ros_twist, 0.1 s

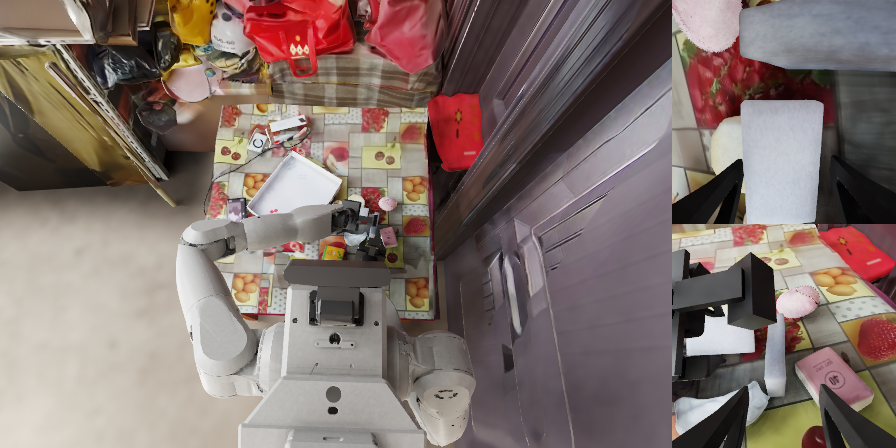R 406 -131 85, 88 -21 -42, -23 -97 -1, 50. L 527 -66 30, 39 -31 -87, -89 13 -44, 62. Camera 21 -1 1416, 32 1 -95, 2 -100 0

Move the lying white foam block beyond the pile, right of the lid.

right_twist: {linear: {x: 0.000, y: 0.000, z: 0.000}, angular: {x: 0.00, y: 0.00, z: 0.00}}
right_gripper: {position: 0.050}
left_twist: {linear: {x: -0.005, y: 0.003, z: 0.002}, angular: {x: 0.00, y: 0.02, z: 0.03}}
left_gripper: {position: 0.036}
